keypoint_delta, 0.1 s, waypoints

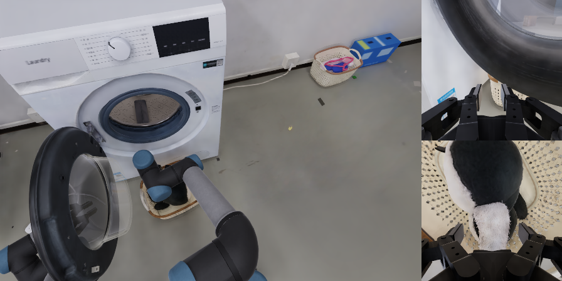R -253 1051 375, 0 100 0, -14 0 -99, 77. L -486 929 236, 69 27 67, 70 0 -71, 28. Camera 1196, 0 86 51, 100 0 0

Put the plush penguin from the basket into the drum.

R500516500502501499500501500 L500500500504500497498500503
